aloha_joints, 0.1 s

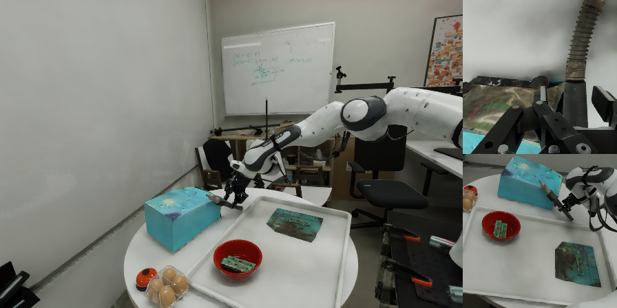R joints -26 74 27 -64 3 153 -95, 832 -73 71, 41 33 -85, -89 36 -29, 54. Camera 302 740 590, 50 -82 -27, -86 -51 -5
[-0.454, 1.284, 0.471, -1.111, 0.051, 2.662, -1.662, 0.61]

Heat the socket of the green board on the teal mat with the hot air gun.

[-0.432, 1.299, 0.458, -1.086, 0.025, 2.639, -1.666, 0.61]
